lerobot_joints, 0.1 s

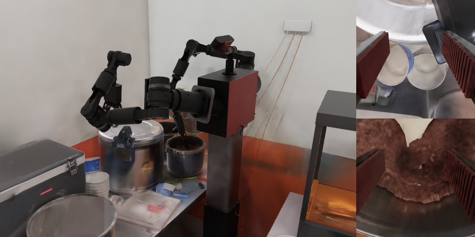R joints 11 79 123 76 -34 42 2, 299 -170 177, -22 -15 -96, 73 -68 -6, 58. L joints 17 62 -63 -97 -72 125 10, 462 287 438, 11 -3 -99, -99 -9 -11, 53. Camera -763 1386 1045, 55 -76 -34, -81 -59 0
{"right_j1.pos": 11.3, "right_j2.pos": 79.0, "right_j3.pos": 122.7, "right_j4.pos": 76.2, "right_j5.pos": -34.0, "right_j6.pos": 42.2, "right_j7.pos": 1.7, "right_grip.pos": 67, "left_j1.pos": 16.6, "left_j2.pos": 62.1, "left_j3.pos": -62.8, "left_j4.pos": -96.5, "left_j5.pos": -72.1, "left_j6.pos": 125.0, "left_j7.pos": 9.9, "left_grip.pos": 62}

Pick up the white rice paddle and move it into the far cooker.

{"right_j1.pos": 11.8, "right_j2.pos": 79.9, "right_j3.pos": 121.3, "right_j4.pos": 78.4, "right_j5.pos": -34.7, "right_j6.pos": 38.8, "right_j7.pos": 3.7, "right_grip.pos": 69, "left_j1.pos": 15.7, "left_j2.pos": 63.2, "left_j3.pos": -61.5, "left_j4.pos": -96.1, "left_j5.pos": -71.4, "left_j6.pos": 124.0, "left_j7.pos": 13.4, "left_grip.pos": 64}
